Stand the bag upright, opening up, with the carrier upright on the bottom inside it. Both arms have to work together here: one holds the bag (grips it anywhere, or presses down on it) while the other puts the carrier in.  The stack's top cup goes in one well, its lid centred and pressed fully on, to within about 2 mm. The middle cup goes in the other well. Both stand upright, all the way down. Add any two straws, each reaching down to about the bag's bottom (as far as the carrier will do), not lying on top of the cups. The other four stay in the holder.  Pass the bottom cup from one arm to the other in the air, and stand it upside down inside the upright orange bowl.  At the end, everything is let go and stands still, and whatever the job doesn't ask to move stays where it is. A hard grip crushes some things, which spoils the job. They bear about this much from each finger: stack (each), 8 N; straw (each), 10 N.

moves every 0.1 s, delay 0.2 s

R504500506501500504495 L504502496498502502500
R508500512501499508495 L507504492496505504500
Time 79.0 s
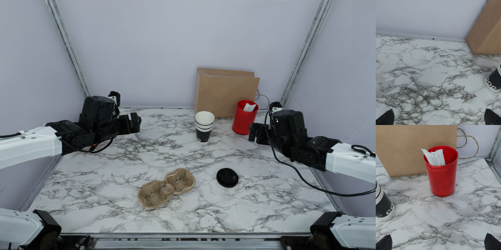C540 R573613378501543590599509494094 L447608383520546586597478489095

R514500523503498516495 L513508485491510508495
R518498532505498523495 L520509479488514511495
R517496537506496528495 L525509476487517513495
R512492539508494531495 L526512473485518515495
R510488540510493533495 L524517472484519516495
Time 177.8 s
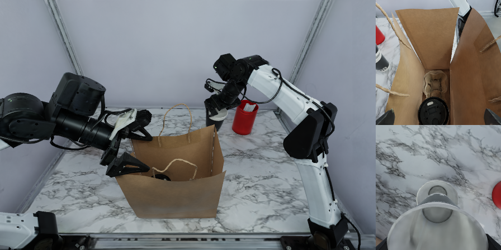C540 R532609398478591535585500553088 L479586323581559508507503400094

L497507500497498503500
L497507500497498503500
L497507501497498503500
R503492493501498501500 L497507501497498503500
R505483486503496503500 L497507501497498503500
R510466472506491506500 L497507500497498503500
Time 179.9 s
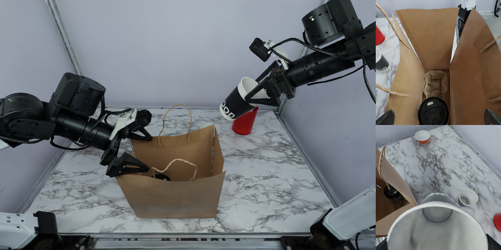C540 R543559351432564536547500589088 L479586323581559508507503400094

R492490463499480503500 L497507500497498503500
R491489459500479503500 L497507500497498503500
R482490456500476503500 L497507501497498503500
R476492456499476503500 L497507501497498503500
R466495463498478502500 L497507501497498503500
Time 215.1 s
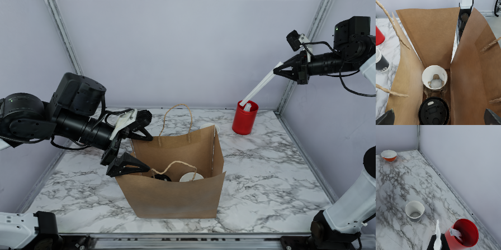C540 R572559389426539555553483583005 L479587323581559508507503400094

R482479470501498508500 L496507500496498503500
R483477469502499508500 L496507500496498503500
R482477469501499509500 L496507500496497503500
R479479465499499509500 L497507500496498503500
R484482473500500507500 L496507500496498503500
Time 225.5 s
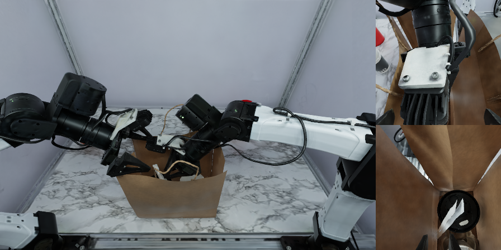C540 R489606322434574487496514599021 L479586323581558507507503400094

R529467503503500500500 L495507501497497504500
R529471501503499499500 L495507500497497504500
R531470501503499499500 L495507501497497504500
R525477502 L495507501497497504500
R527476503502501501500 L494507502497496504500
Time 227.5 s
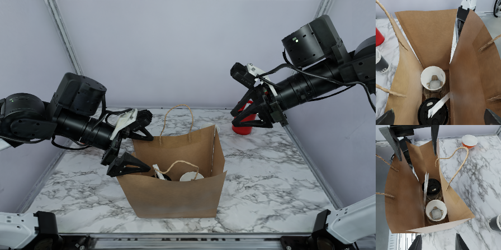C540 R530565332424563513518500598039 L479586324581558508507504400080

R514522551493527489514 L493511497494497505500
R513526553492528489522 L493511497494497505500
R515528554492528489514 L493511497494498505500
R514530552493527490528 L491507497493497511500
R513531551494526491520 L490502496493498518500
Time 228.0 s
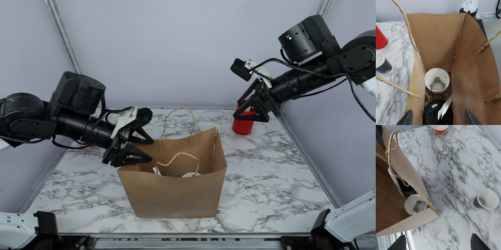C540 R535570347437571530544502590074 L480585324582557509507505400054

R509525538496519494512 L490501495493498517500
R506529538496517495500 L491491496496498512500
R504536540496516495500 L490479499500498505500
R502537539496515495500 L489472499502498502500
R500542541497515495500 L495469502504498499500
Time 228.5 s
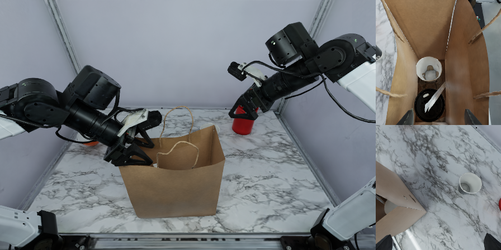C540 R538577358448576538562502578093 L478588323569572502507496400053

R499544541498514496500 L498467504506498496500
R499544541498513497500 L501465506507498494500
R498546542499512498500 L503467507508499492500
R496548541499511499500 L505471508508499491500
R496550539499510499500 L505474508508499491500
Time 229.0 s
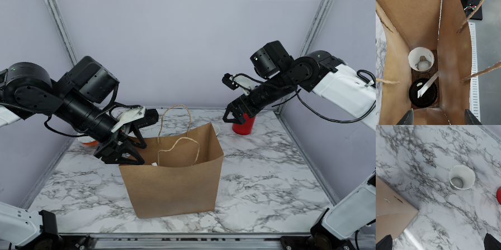C540 R538590369457580542571502570093 L475585321564577500509493401053

R496539532500509499500 L506474508508499491500
R496538533500509499500 L507473508509499491500
R496541533500508499500 L507473508509499490500
R497548535500509499500 L507475508508499491500
R499545531499508498500 L506481507507499492500
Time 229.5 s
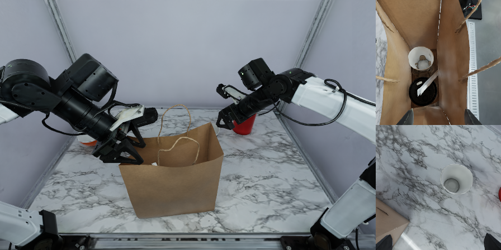C540 R536603377460580544576502565093 L475583322565576501509494401053

R499544530499508498500 L504486504505500494500
R499539530500508499500 L502491502503500496500
R500540529500508499500 L501495501
R501541526499508499500 L500498500
R502537523499507498500
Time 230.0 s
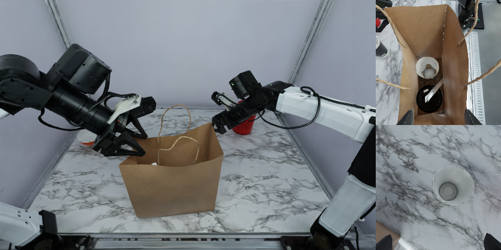C540 R534615385463581546579501561093 L476579323570572506509499400053

R503531520499506499500
R503527518499506499500
R505526516499506498500
R505527514498506498500
R505528512498505497500
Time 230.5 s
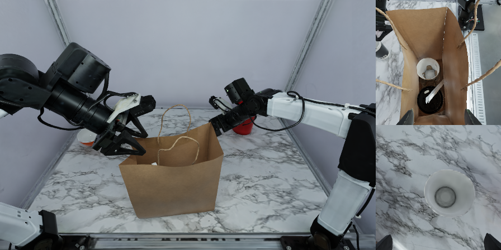C540 R533621389464580548581502559093 L476578323570571506509499400053

R506528511498505497500
R506528511498505497500
R507525510497505498500
R507522509497505498500
R507520508497504498500
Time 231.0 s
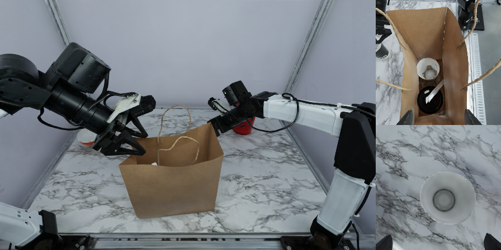C540 R532625391465580548582501557093 L476578323570571506509499400053

R507519507498504498500
R506519506498504497500
R506519506497504497500
R507518505497503497500
R506513503498502498500
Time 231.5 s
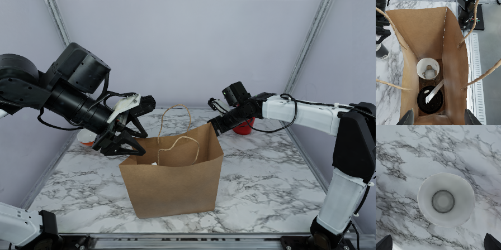C540 R532627392466581549583501556093 L476578323570572506509499400053

R504504501
hold
R498496500
R498497500
R498497499
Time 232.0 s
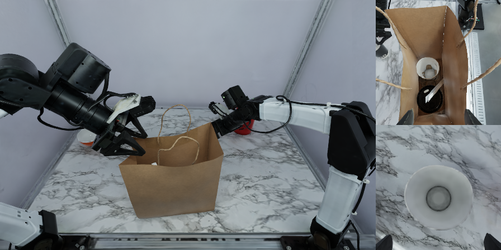C540 R534630393469582548584501554093 L476579323570572505509499400053

R498497499
R498497499
R499497500
R500497500
R500497500
R499497500
R499498500
R500497500
R500497500
R500498500
R499498500
R500498500
R499498500
R500498502500497500500 L495495503501499497500
R500499503500493500500 L489490506501498494500
R500500506500486500500 L478482510502495488500
R500501509501480500500 L471476511503495483500
R499502508500482500500 L479482506502497486500
R498507506499479499500 L483484512499498485504
R495513504498476498500 L488489519495498484500
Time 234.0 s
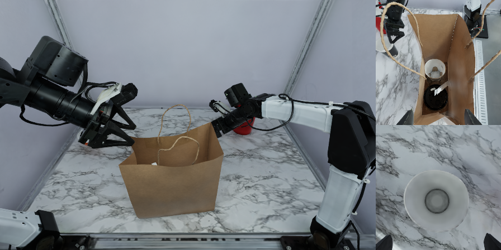C540 R536628396463581547578500562093 L466572328577562514519499402053

R494516505497473498500 L486494531489495482512
R496517506497472498500 L486497536486495481509
R490521506497478498500 L490496535484497479514
R484525504497483499500 L491495535483497478509
R479526503496488500500 L491495535482497477514
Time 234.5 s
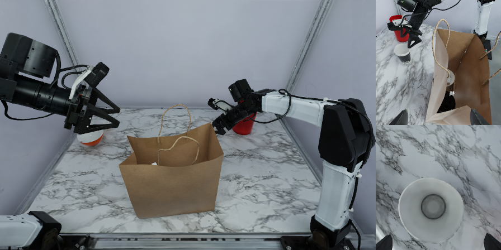C540 R536630401455581538562498578093 L458568340586547520529486405068

R478524503496492500500 L491495533482497478509
R480518502497494500500 L495496524485499483505
R482513499498494501500 L496495519487499485513
R486512499498495500500 L497495515489499487512
R488512500498496500500 L495499517489498488508
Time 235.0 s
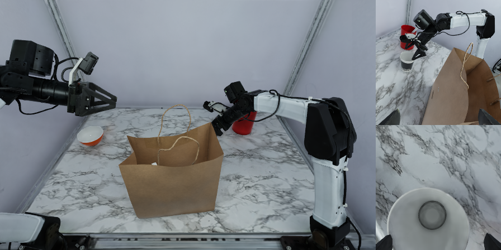C540 R531634403453582534557499582093 L453567353593531520531463412086

R488513500498496500500 L495502517489498489500
R489513499498496500500 L497503515490499491500
R490513498498496500500 L498503512491500492500
R491513498497497500500 L499502511492500494500
R492513498497497500500 L498504510492499494500
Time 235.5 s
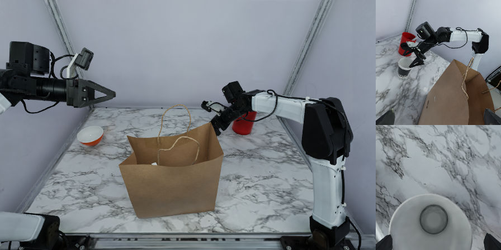C540 R530634404452581534556499583093 L450565359595522522530453417093

R492513498497497500500 L498505510492499495500
R492514497497497500500 L497506510492499495500
R494513497497497499500 L499505507494500496500
R498512497498498498500 L500507505495500497500
R502511499499500497500 L501508503495500498500
